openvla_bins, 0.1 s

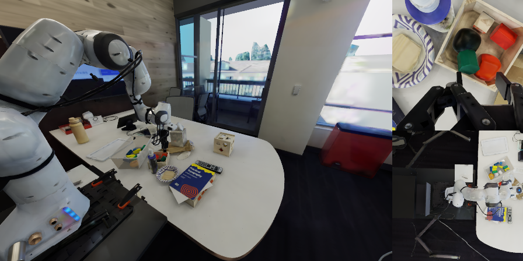R -239 138 938, -10 93 36, -47 -36 80, 51. Camera 655, -1 -90 -44

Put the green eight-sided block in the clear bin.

127 128 129 128 128 128 147
